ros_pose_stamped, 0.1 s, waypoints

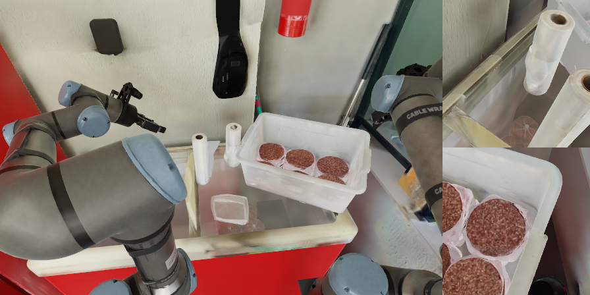R 355 -528 385, 36 -6 -93, -17 -98 0, 88. L 551 209 303, 33 -66 -68, -81 -57 16, 88. Camera -204 62 856, 74 -8 -67, -11 -99 0
right_pose: {position: {x: 0.3549, y: -0.5282, z: 0.3847}, orientation: {x: 0.978, y: -0.086, z: 0.187, w: 0.016}}
right_gripper: {position: 0.0876}
left_pose: {position: {x: 0.5513, y: 0.2086, z: 0.3028}, orientation: {x: 0.826, y: -0.394, z: 0.319, w: 0.246}}
left_gripper: {position: 0.0876}

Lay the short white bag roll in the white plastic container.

right_pose: {position: {x: 0.3475, y: -0.6005, z: 0.3760}, orientation: {x: 0.978, y: -0.119, z: 0.171, w: 0.019}}
left_pose: {position: {x: 0.6224, y: 0.1378, z: 0.2432}, orientation: {x: 0.700, y: -0.534, z: 0.332, w: 0.338}}
